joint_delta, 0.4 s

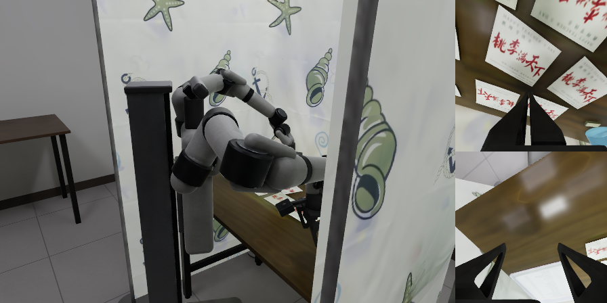R joints -60 83 -60 -127 -30 -52 -67, 342 -214 80, -2 -1 -100, 2 100 -1, 89. L joints -98 51 -113 -79 -2 -28 -42, 452 284 46, 7 -5 -100, -70 71 -9, 3. Torso joints 467. Base. Camera -22 -947 616, 15 93 -34, 99 -16 0

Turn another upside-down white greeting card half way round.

L466537473410611653463499 B500500500
